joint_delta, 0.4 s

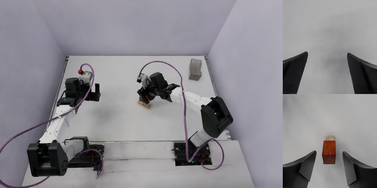R joints 37 90 58 -14 -13 -13, 306 -37 119, 40 59 -70, 83 -56 0, 63. L joints 1 60 40 -19 12 6, 306 277 154, 76 -20 -61, -22 -97 5, 91. Camera -177 15 940, 51 -4 -86, -2 -100 3

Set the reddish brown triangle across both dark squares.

R500459521457504503503
